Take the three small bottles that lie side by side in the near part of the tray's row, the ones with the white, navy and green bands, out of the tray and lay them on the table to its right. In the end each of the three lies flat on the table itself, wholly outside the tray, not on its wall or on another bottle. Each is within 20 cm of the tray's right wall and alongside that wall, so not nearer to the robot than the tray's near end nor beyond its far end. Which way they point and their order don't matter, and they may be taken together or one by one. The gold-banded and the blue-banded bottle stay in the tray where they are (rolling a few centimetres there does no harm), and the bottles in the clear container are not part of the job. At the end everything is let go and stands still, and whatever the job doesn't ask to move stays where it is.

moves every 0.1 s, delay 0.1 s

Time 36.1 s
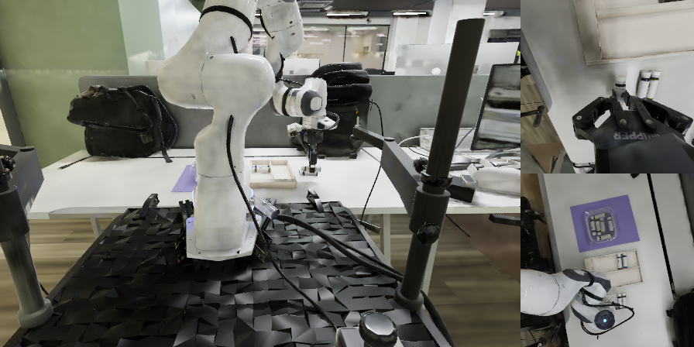C520 R548599529501600500509500600023e496450467

R505523511
R506521511
R507521511
R508521511
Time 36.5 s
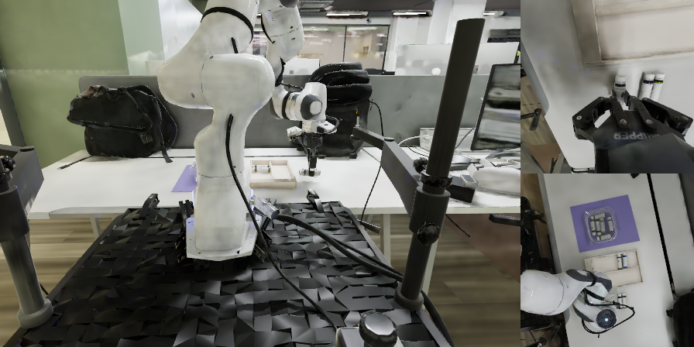C520 R548602529500600499509501600023e497453469

R508522510
R508522510
R507519510
R507517510
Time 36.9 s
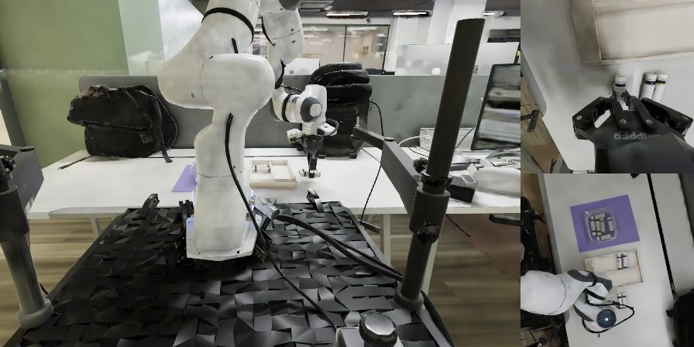C520 R548605529500600499509502600023e497454470

R507515510
R507514510
R507514510
R506513508
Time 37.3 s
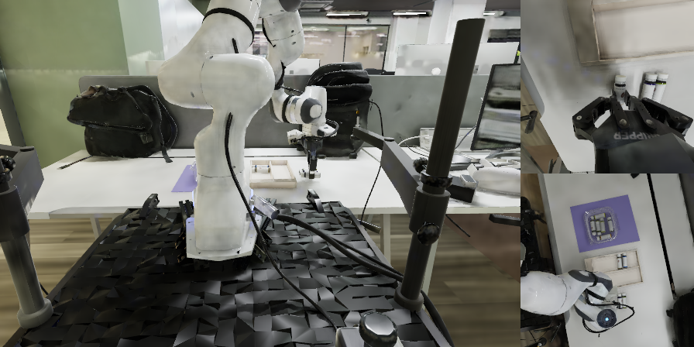C520 R548605530500600499509501600023e498455470

R505510506
R502506504
R500501502
R499497501
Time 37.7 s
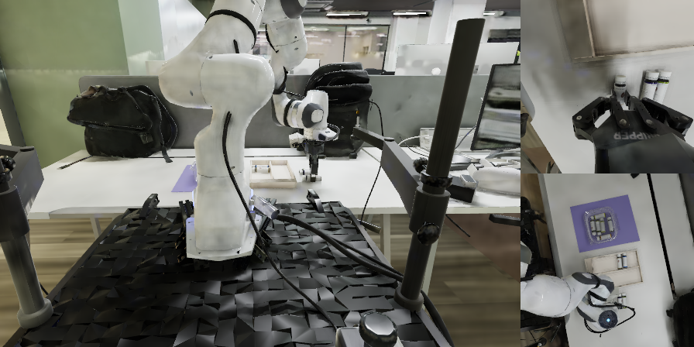C520 R550609532500600500509500600023e500458472

R498497499
R498498498
R498498498
R498498498
R498498498
R498498498
R498498498
R498498498
R498498498
R498498498
R499498498
R499498498
R499498498
R499497498
R500497499
R500497499
R500498499500500500516
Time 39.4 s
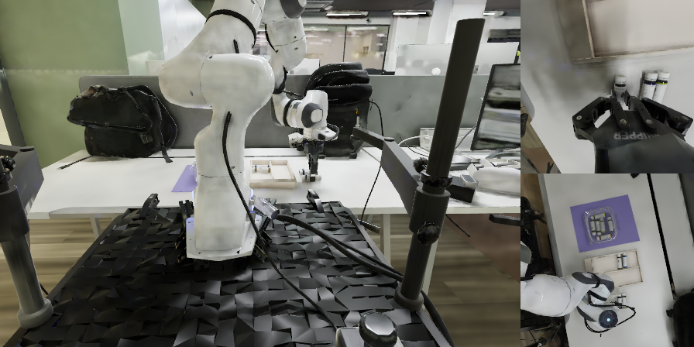C520 R550609532500600500509500600023e500458472

R500499499499500500516
R501500499499500500516
R501501499499500500510
hold
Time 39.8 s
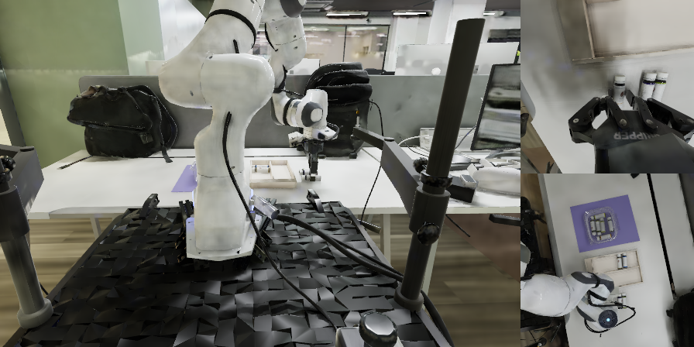C520 R550608532500600500509500600039e500457472

hold
hold
hold
hold
hold
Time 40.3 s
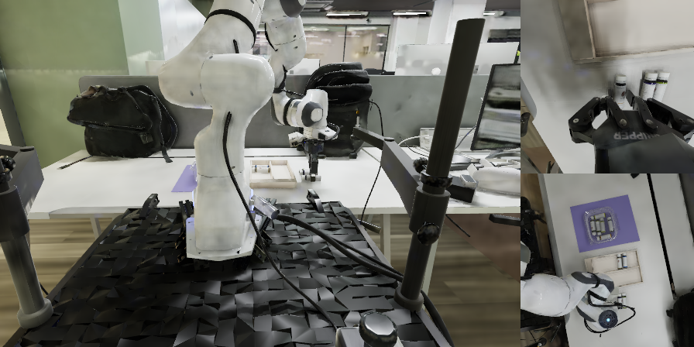C520 R550608532500600500509500600039e500457472

hold
R501493501
R501486501
R501472502
R500460502
R499448501
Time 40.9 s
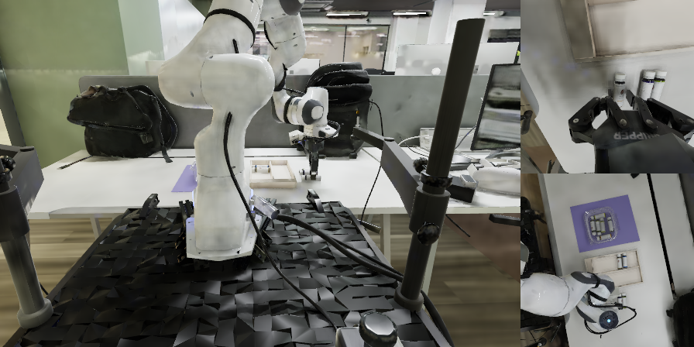C520 R550605532500600499509501600039e498455470

R498442498
R498447495
R498455493
R499472492
